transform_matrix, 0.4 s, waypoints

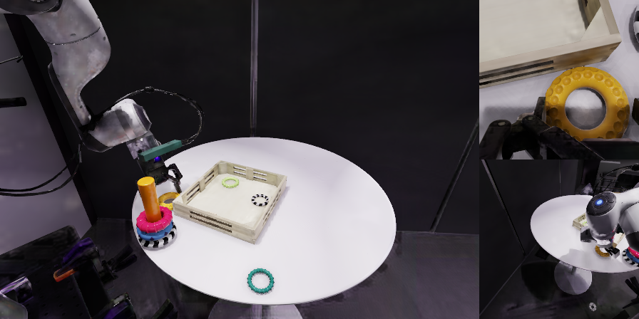R 462 146 21, 6 -51 -86, -99 -11 0, 88. Camera 185 -486 528, 61 63 -48, 72 -69 -1
matrix: 0.095 -0.994 0.060 0.462 -0.853 -0.112 -0.510 0.146 0.513 -0.003 -0.858 0.021; gripper: 0.088

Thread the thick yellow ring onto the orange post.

matrix: 0.105 -0.993 0.055 0.460 -0.870 -0.119 -0.478 0.148 0.481 0.003 -0.876 0.021
